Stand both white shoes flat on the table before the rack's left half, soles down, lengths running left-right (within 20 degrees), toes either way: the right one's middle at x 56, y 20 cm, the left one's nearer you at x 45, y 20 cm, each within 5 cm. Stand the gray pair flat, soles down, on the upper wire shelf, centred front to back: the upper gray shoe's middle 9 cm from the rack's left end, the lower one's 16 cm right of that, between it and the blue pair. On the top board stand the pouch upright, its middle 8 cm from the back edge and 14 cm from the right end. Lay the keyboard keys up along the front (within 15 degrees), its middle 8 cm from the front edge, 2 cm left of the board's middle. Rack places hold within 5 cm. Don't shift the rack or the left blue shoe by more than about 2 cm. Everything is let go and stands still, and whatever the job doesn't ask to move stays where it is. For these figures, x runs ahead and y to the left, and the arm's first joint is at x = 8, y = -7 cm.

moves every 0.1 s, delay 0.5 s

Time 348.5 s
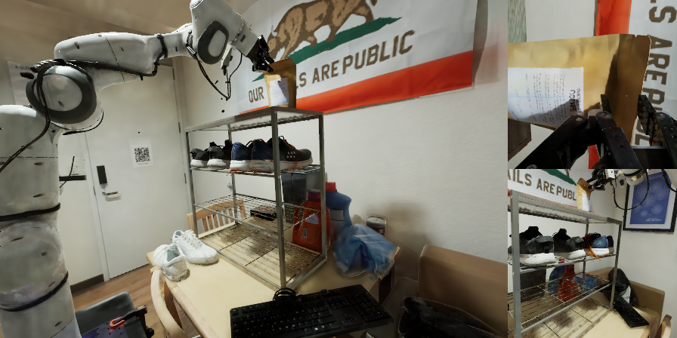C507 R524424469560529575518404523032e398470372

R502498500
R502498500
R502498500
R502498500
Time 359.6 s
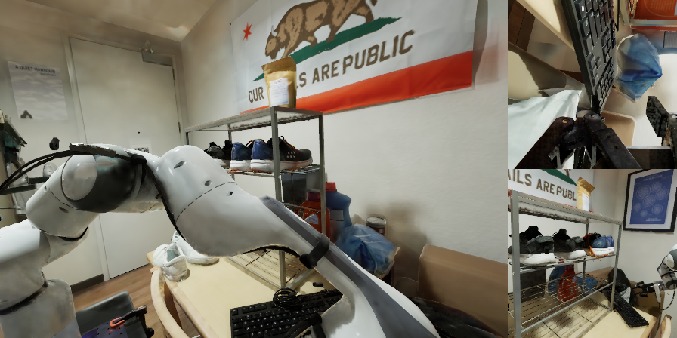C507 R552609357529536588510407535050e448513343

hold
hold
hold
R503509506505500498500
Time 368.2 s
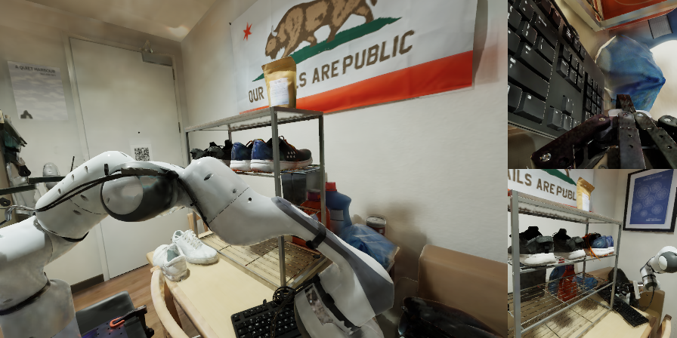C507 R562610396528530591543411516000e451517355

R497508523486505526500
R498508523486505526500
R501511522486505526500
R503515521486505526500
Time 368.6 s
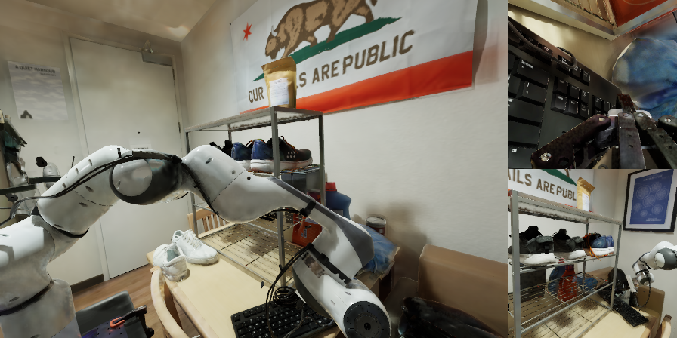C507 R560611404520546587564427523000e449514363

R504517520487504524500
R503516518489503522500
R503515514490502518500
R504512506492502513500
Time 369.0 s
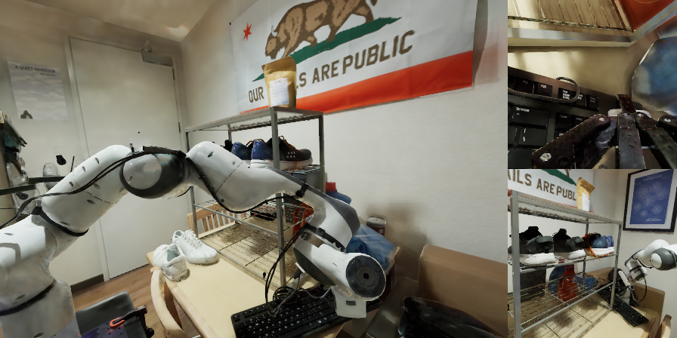C507 R558611413509558581581449528000e449515369

R504510504493502511500
R503507502494502510500
R503506503494501510500
R503506504494501509500
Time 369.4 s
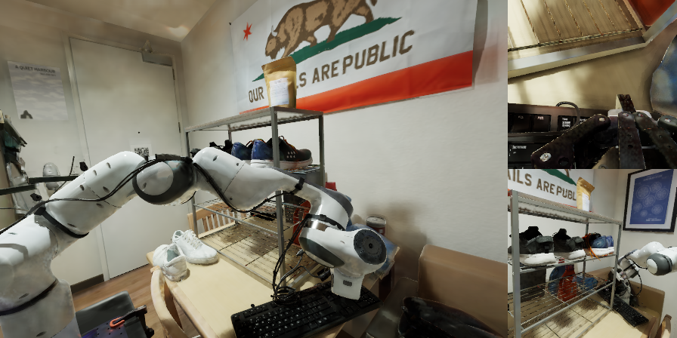C507 R558614421498566575591470529000e450520373

R503506504493501509500
R503506503494502509500
R503505500495501506500
R504503497496501504500
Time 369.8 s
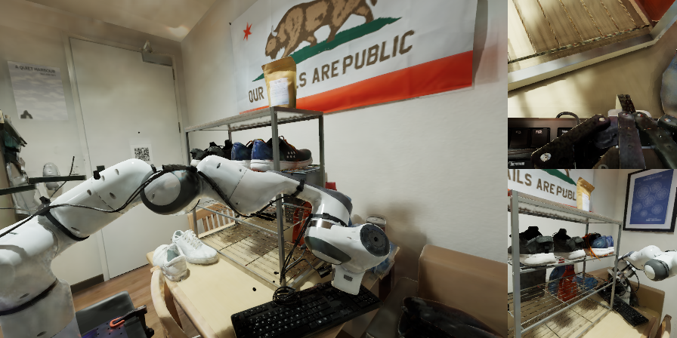C507 R558616423493568573594480529000e452526374

R504502494496501502500
R504501492497501502500
R503500492497501502500
R503500492497501502500
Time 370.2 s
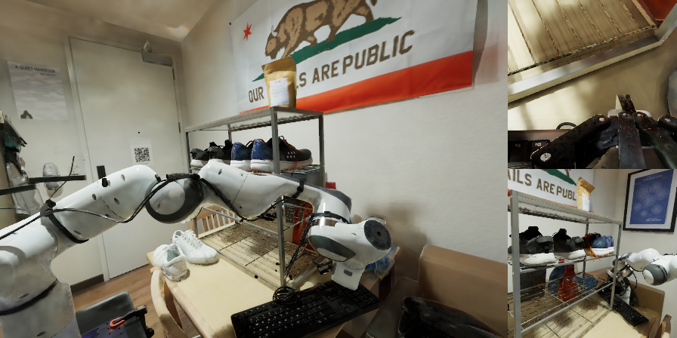C507 R558617426488570570595488529000e453531374

R502499493
R502499496
hold
hold
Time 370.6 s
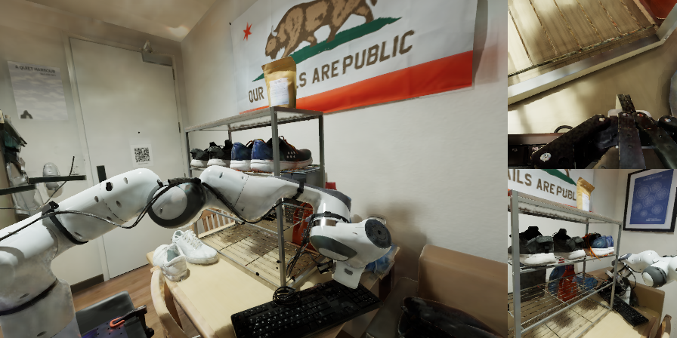C507 R559618426487571569595489529000e453534374

hold
hold
hold
hold
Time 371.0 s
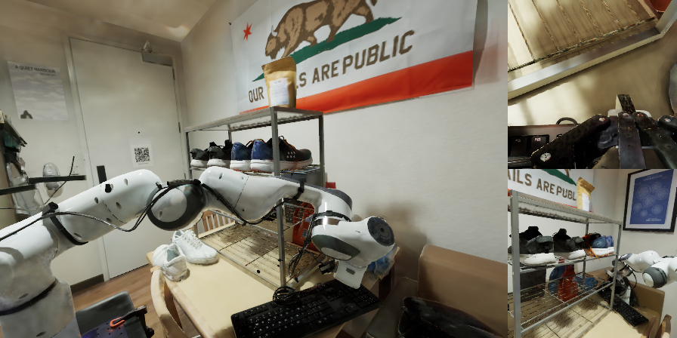C507 R559617424487572568595491529000e453534373

hold
R497505509
R495510517
R494516519
R495521518
R499523512
R502523507
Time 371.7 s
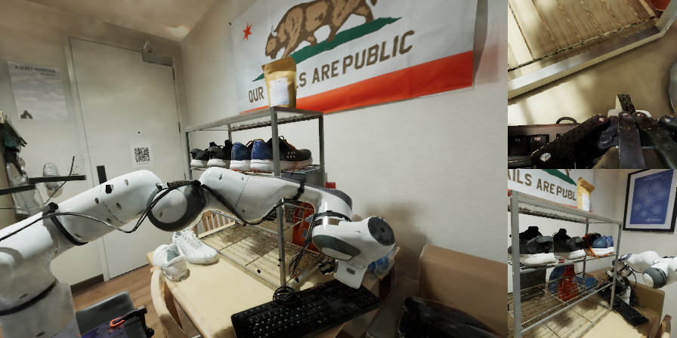C507 R559618425486572568595491529000e454535373

R505518500500502498500
R507513497501502497500
R509507492501502497500
R510502488501501497500
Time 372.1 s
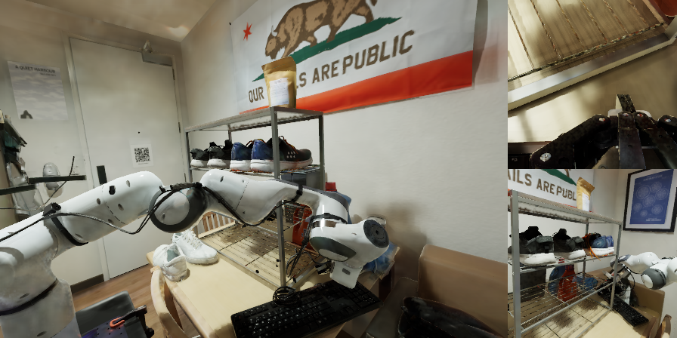C507 R556622430484572568595492530000e453537374

R512500484501501497500
R512500481501501497500
R510501479501500497500
R509502477
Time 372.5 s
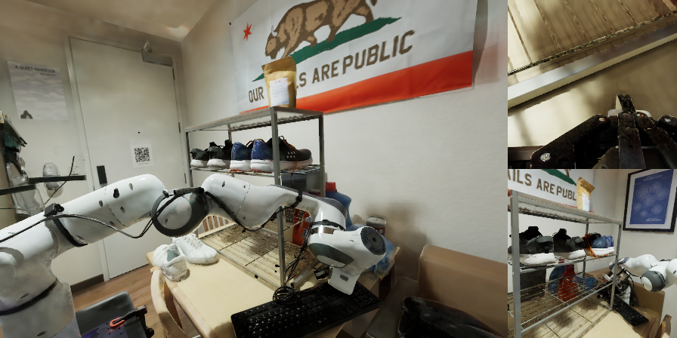C507 R556627429484572567595493530000e454539375

R507504480
R507505478
R506507478
R506508478
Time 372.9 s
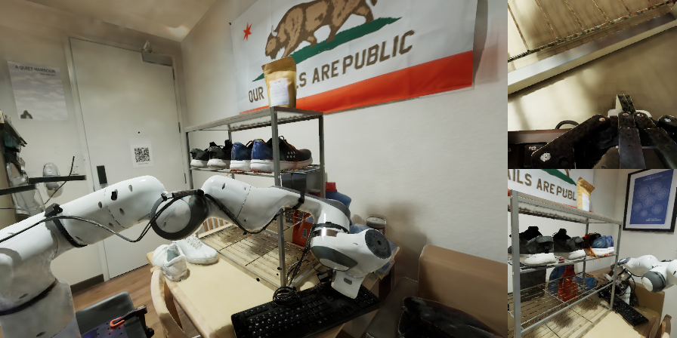C507 R558626426486572568596492528000e454540373

R505509480
R505511479
R505512479
R505512478
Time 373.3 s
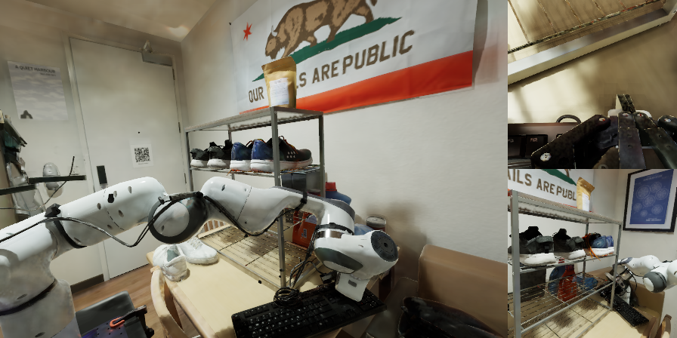C507 R560624422486571569596492528000e455541370

R505513476
R504514477
R503514479
R503515482
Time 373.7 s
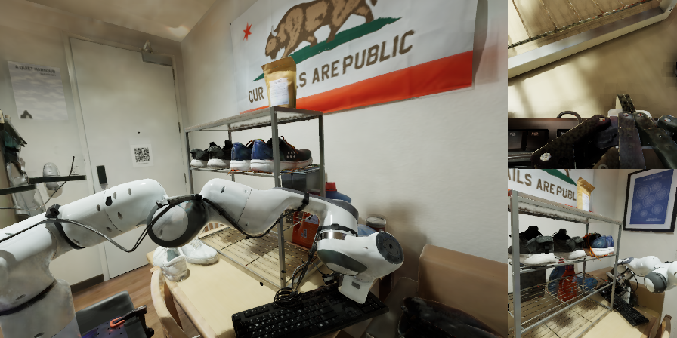C507 R561624420486571569596491528000e455542369

R502516483
R502516484
R502516484497500498500
R502516483497500498500
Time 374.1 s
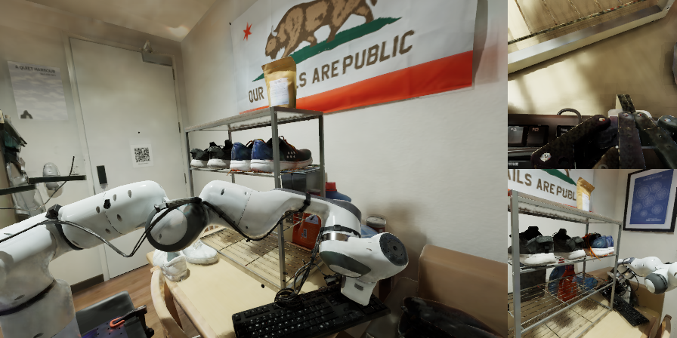C507 R561623419486570570596491528000e455543367

R502516484497500498500
R502516484497500498500
R502516484497500498500
R502516484497500498500
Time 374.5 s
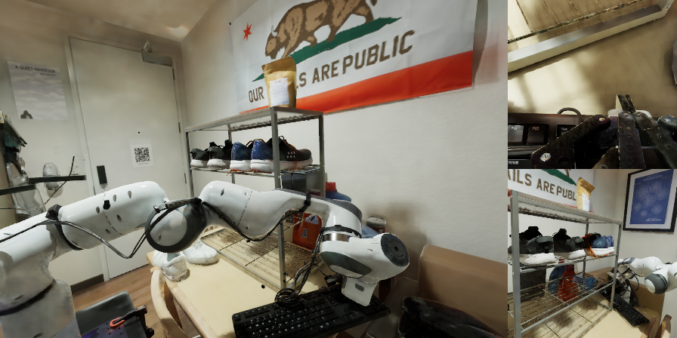C507 R561623418486570570596491528000e455542367

R502516484497500498500
R502516483497500498500
R502516483497500498500
R500500500500500500500
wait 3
R502483490503499492500
R503466480506498485500
R503460468508498478540
R499459461510498474540
R493467457511498473540
R487477457512498473535
R485485458512498473526
R484489461512499472517
R485492463511499472508
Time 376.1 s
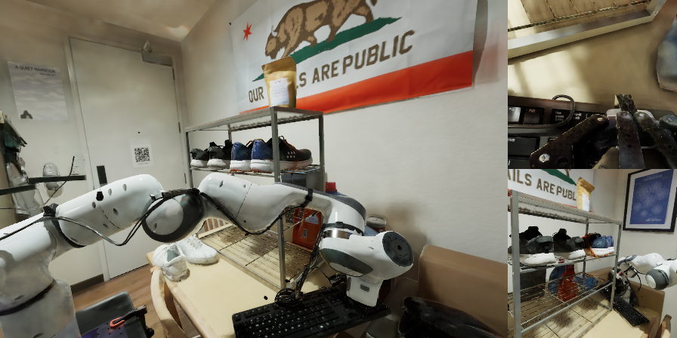C507 R565615412495568573592474530011e454534366

R486493465511499472500
R486495466511499471500
R487497467511499471500
R486500469511498471500
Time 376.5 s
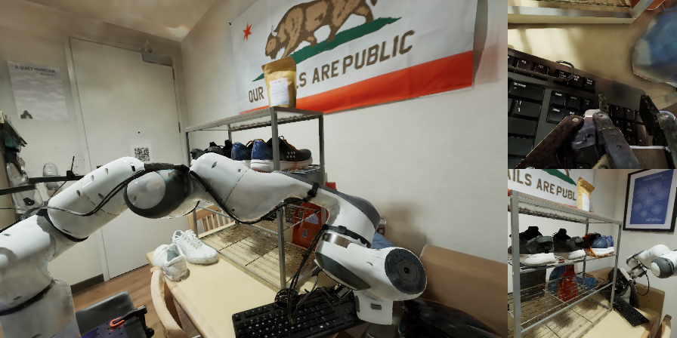C507 R565610398508559580581449529046e452522362

R486501469511498471500
R487504470511498471500
R489509471511498471500
R491515474511498471500
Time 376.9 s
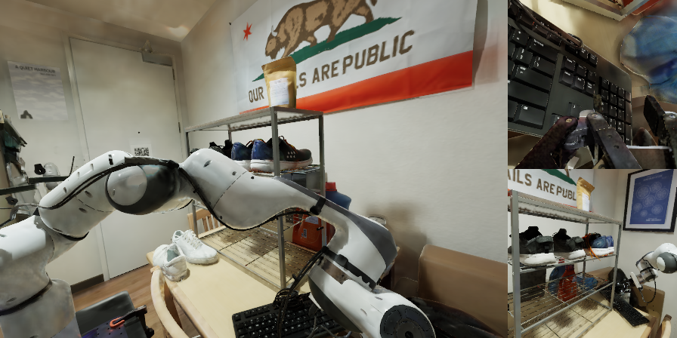C507 R564610386521546586563426524046e451518354

R494520477511499471500
R499525486510499473500
R503526493508499477500
R505525499506500481500
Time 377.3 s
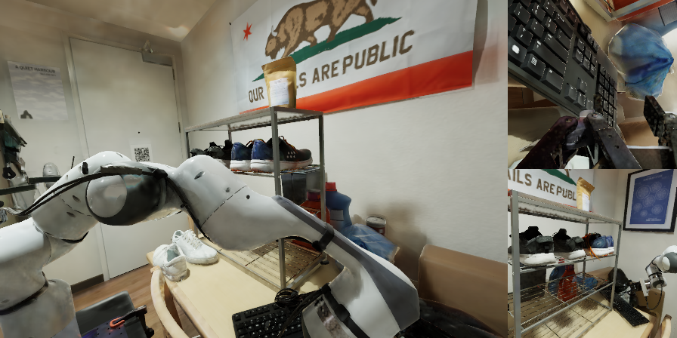C507 R561611375527530591541410517046e451520346

R507517503504500486500
R507513505503500488500
R507510505502500490500
R507509504502501491500
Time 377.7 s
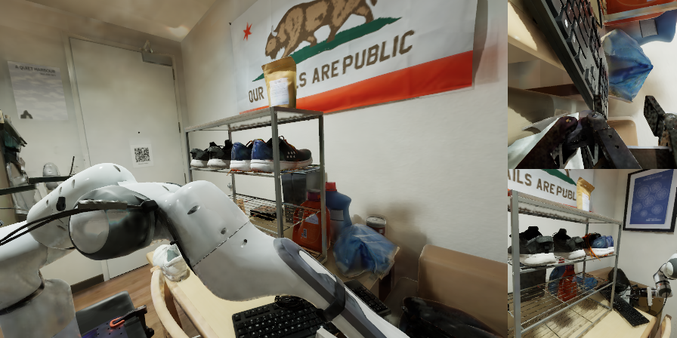C507 R558617368531514594518402508046e453529338

R506510503502501492500
R505510503503501492500
R504510503503502492500
R504510502503502493500
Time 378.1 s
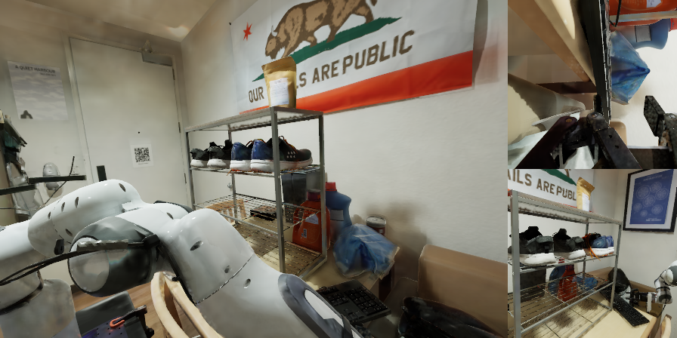C507 R558622369530508595509401505046e454538336

R504507502502502494500
R504506501501502495500
R503507502500502495500
R502507502500502496500
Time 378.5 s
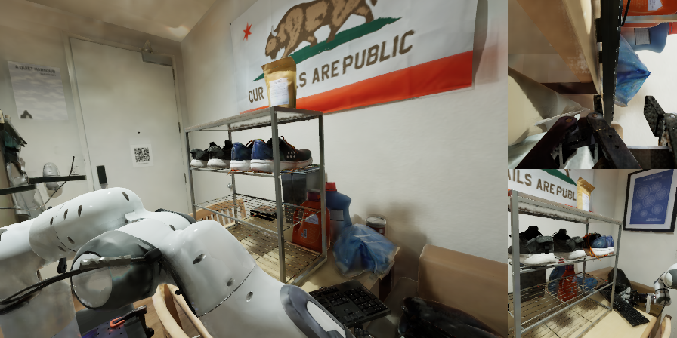C507 R559625370530505595504400504046e454542335

R502507502500502496500
R501507502500502496500
R501507502500502496500
R501508502500502496500
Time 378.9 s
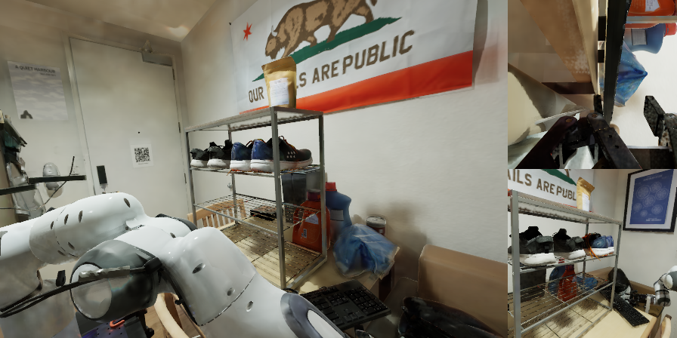C507 R560625370529503596503400502046e454545335

R501508502500502496500
R501508502500502497500
R500508503500502497500
R500509503500502497500
R499509503500501497500
R499509504
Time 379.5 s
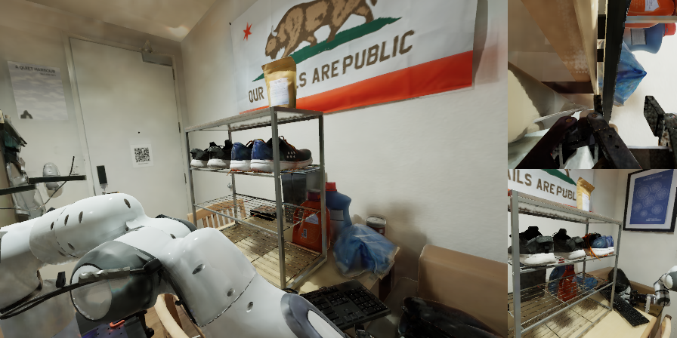C507 R560624370530503595502400502046e454545334

R499510504
R500507506499501500520
R500504508498501503520
R502503513498501505517
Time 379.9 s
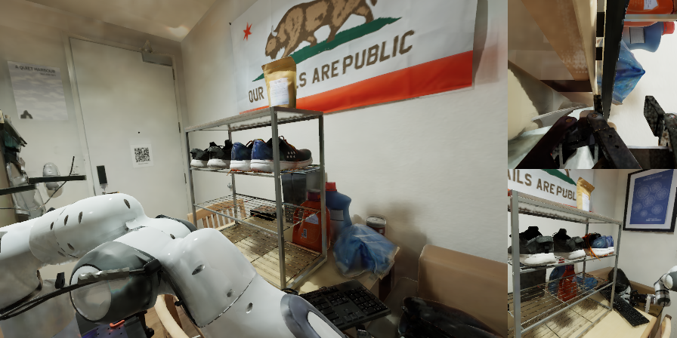C507 R560624369530502595501400502046e454545334

R503501517498501506509
R505501522498501506500
R500500500500500500500
R500500500
R498500492
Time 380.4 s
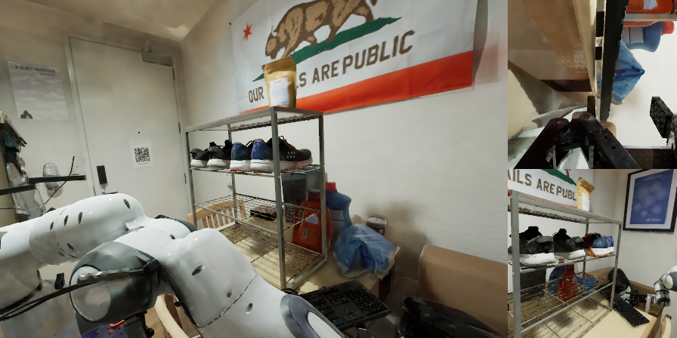C507 R560624369530502595501400502065e454545334

R498500492
R498500493
R497501494
R497501496
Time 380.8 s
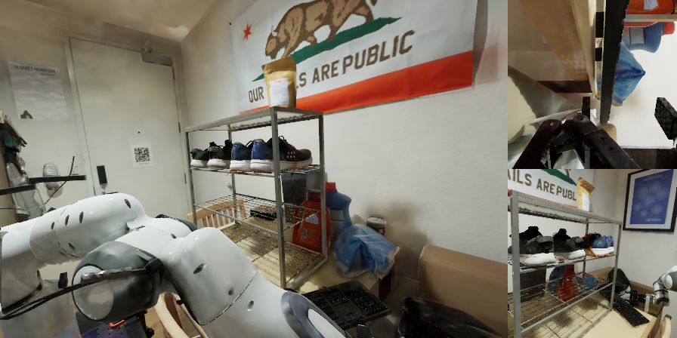C507 R561624371530502595501400502066e454545335

R497501498
R498501498
R498501499
R497499499498499502512
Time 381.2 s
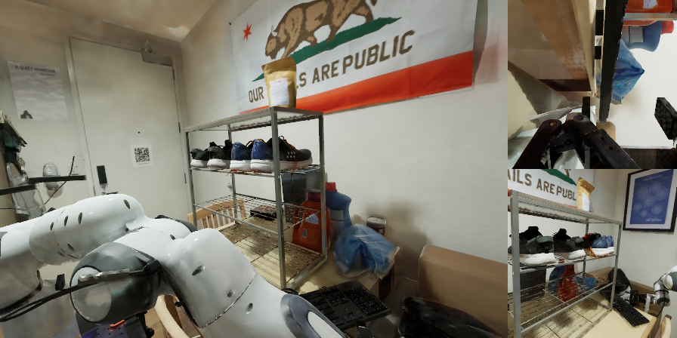C507 R561624369531502595501400502066e454545334

R496497499497500503512
R495495501496500504510
R495492503496500505500
R493491508496500505500
R492491513496500505500
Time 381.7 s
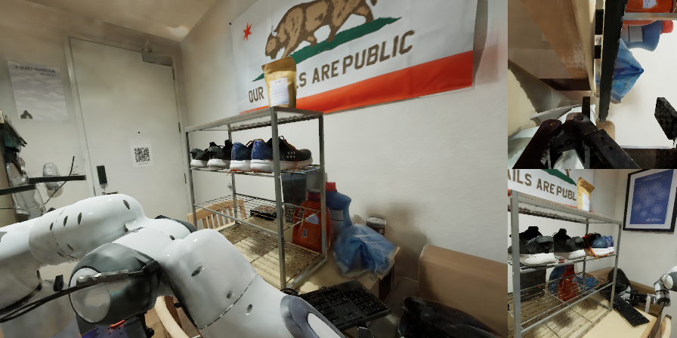C507 R561624369531502595500400501068e454545334

R492491516496500504500
R493492518496500504500
R495493518496500503500
R498493518496501503500
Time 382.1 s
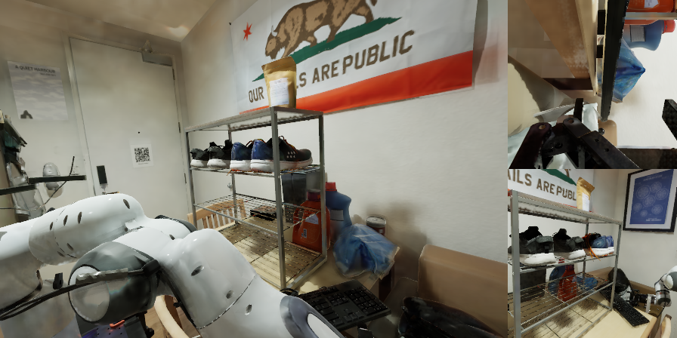C507 R560624368531503595501400502078e454544334

R502493518496501502500
R505492518496501502500
R508491518497501502500
R510491517498502502500
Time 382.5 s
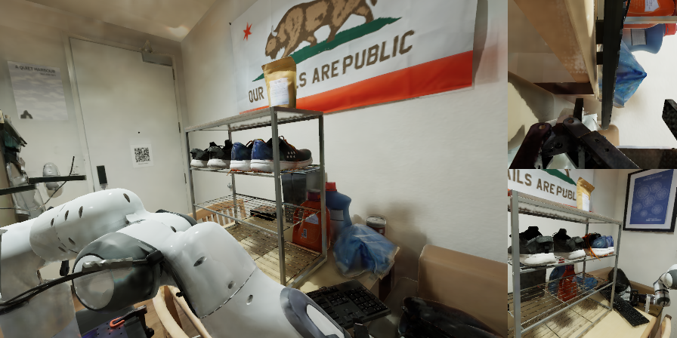C507 R558624372530503595503400503078e454542336

R511490517498502502500
R513490516498502502500
R514490516499502502500
R515490516499502502500
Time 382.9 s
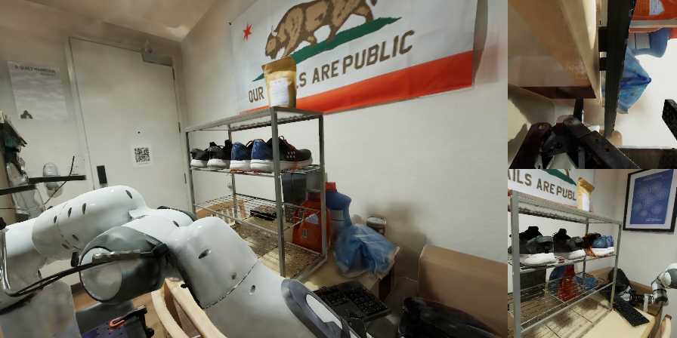C507 R559625376529505596504400505078e454541338

R514491513499502502500
R513492512499502502500
R513493511499502503500
R512493509499502503500
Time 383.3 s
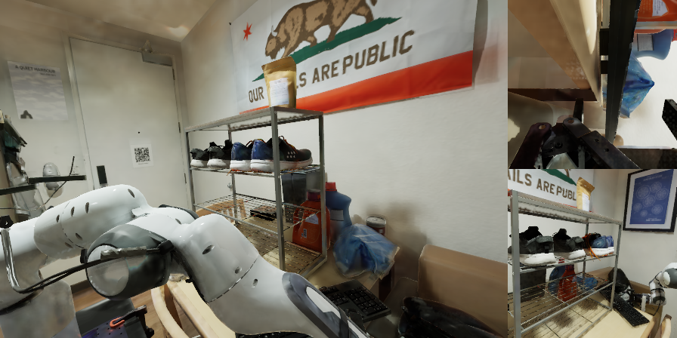C507 R560625380529506596503400505078e455541340

R512494509500502503500
R512494509500502503500
R512494509500502503500
R512495510500502504500
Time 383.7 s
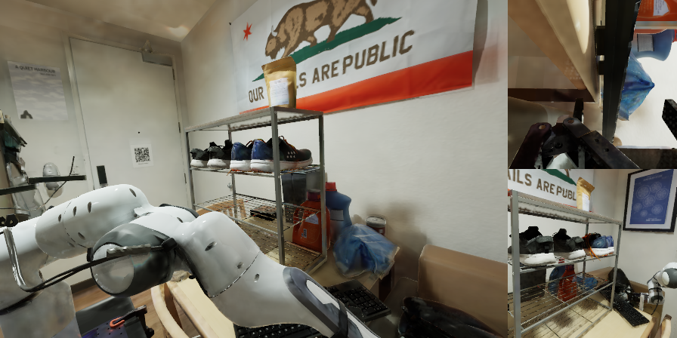C507 R562624383529506596502400506078e455541341

R511495509500502504500
R510495507500502504500
R510495505500502504500
R509495504500502503500
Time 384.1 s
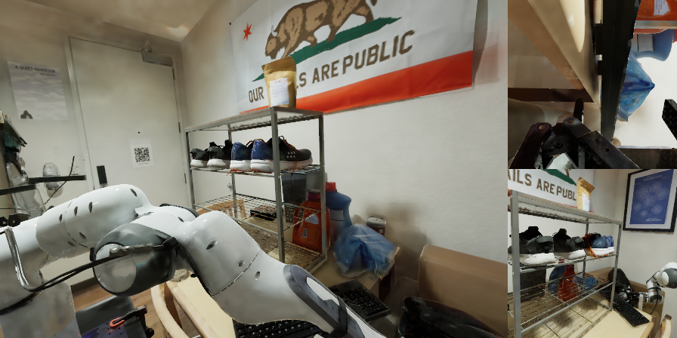C507 R562624384529506596502400506078e455541342

R509494504500502503500
R508495504499502503500
R505496504
R502497502
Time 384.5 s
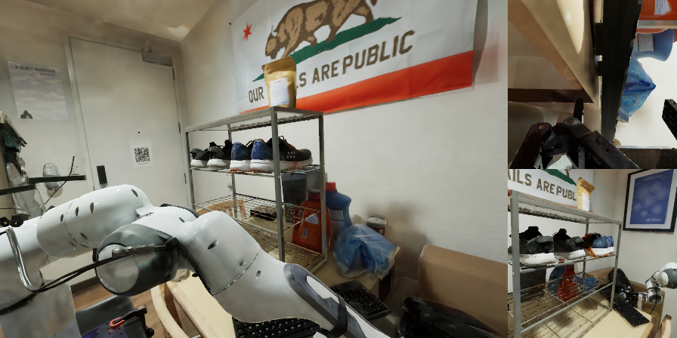C507 R563624386529506596502400506078e455541342

R500497500
R499497498
R498498498
R497498498
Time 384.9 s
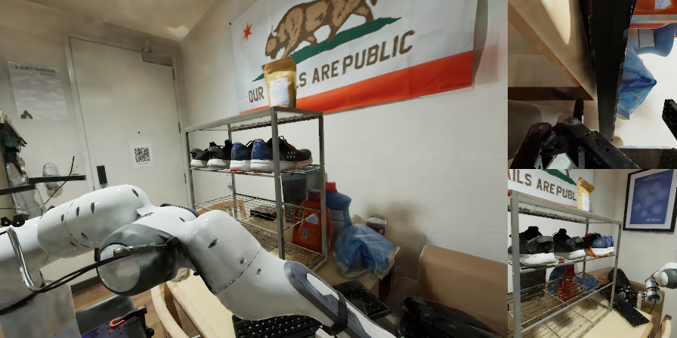C507 R565623387530507595505400506078e455541343

R497499498
R497500498
R497500499
R498500499
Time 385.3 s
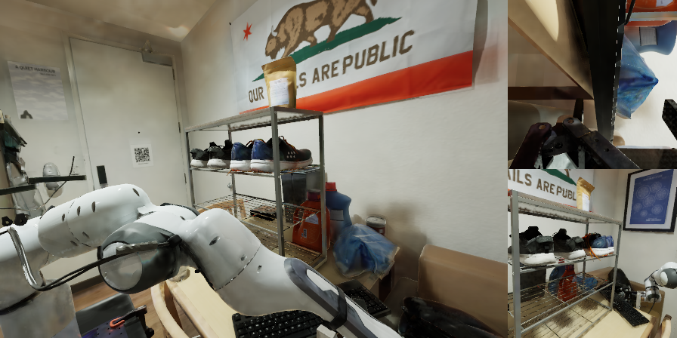C507 R566623387531508595505400506078e455541344

hold
hold
hold
hold
